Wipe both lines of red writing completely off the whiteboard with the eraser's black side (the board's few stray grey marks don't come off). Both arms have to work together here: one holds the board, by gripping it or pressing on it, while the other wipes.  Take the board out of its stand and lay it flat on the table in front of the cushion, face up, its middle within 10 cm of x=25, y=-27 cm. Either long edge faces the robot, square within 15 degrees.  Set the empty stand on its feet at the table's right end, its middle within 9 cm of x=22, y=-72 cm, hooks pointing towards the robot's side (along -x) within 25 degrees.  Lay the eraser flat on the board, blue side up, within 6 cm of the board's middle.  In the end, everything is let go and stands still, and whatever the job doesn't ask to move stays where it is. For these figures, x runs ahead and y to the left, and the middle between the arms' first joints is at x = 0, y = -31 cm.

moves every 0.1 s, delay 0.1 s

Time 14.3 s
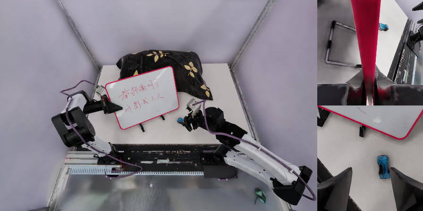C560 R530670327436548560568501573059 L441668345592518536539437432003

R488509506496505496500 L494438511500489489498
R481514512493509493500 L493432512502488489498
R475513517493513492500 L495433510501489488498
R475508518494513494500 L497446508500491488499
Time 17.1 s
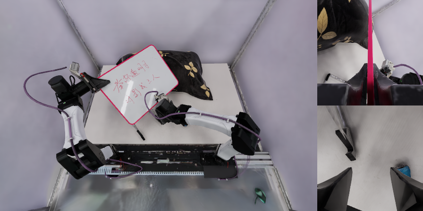C560 R507690339476579556588492548059 L433630363567506574547419464003

L507486497506504502498
L507486496506504502498
L507486496506504502498
L506486496506504502498
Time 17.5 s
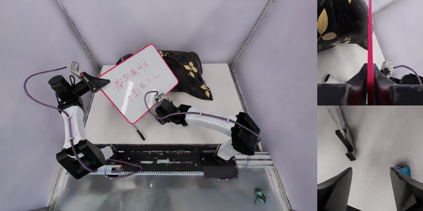C560 R507690339476579556588492548059 L433629363567506574546419464003

L504487496506503502498
L503490497505503502498
L502492497503502501498
L501495499
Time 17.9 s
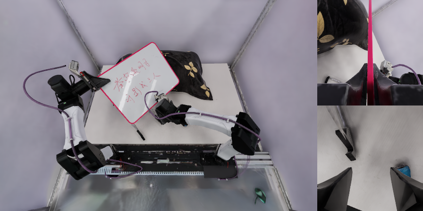C560 R507690339476579556588492548059 L434627362569503573547421459003

L500497500
hold
hold
hold
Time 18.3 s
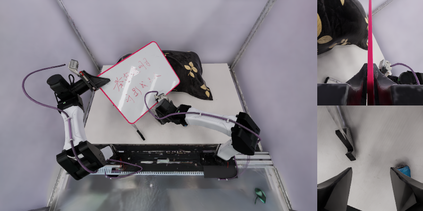C560 R507690339476579556588492548059 L434626362570503572546422458003

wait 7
L498495507
L497489512
R498502499500499500500 L495480522
R497502499500498500500 L492477530
R497503499 L491486528496499498498
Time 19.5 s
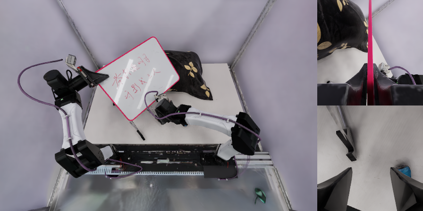C560 R507690340476579556588493548059 L434619365570501571548425455003

R489508495500492500500 L491486529495499498498
R481513492500486500500 L491485529495499497498
R481513491500486499500 L493486525495500498498
R479521494500486499490 L492485527496499498498
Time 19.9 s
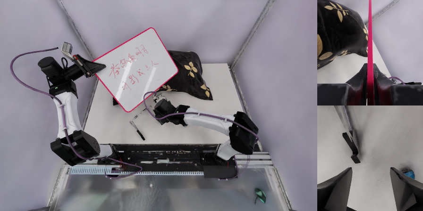C560 R503691339472579555585494553059 L432611373570501571548425455003

R479526499500487499490 L492484529495499497498
R483524501500489499493 L493488526495499498498
R485527505500492499494 L493489526495499498498
R488525509501495499495 L493494522494499497498
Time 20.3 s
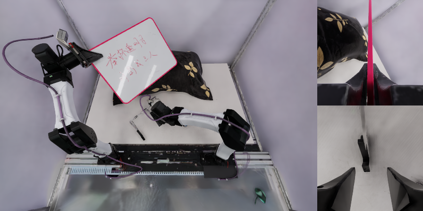C560 R497698340467579551579494561049 L430603381570501571548425454003

R489525512501497500500 L494493520495499498498
R492520510 L495498517496499498498
R492514510 L496503512496499498498
R493509511 L497507508496499498498
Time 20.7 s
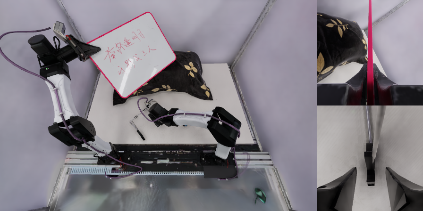C560 R493706341466580549576493564045 L429599385570502572548424455003

R494508512 L497507507496500498498
R495507511 L498506507496500498498
R495504510 L498506507497500498498
R495502509 L498507506497500498498
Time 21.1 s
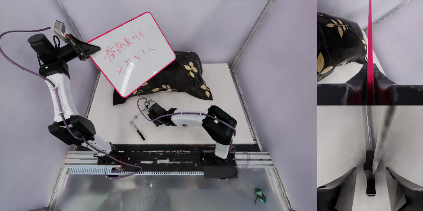C560 R492710343466580549576493564045 L428599386570502572547424456003

R495502508 L498507506497500498498
R496503508 L498507506
R496504508 L498507505
R498503507 L498505504
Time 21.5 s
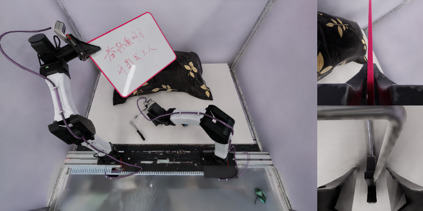C560 R491711345465579550576493564045 L428599387570503572547422457003

R501503505 L499502502
R503504503
R503503502
R503504502
R504504502
R504503502
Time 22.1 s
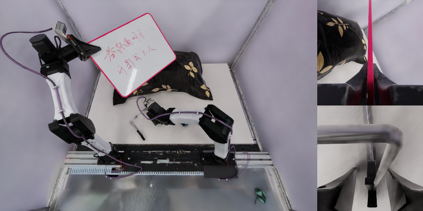C560 R490711346464579550576494564045 L428600388570503572546422458003

R504503501
R503503500
R503503499
R503503499
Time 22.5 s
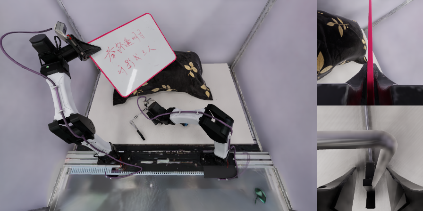C560 R490711346464578550576494565045 L428600388570503572546422458003

R503503499
R503503499
R503503499499500498460
R503503499499500498460
R503503499500500498466
R504502499500501499488
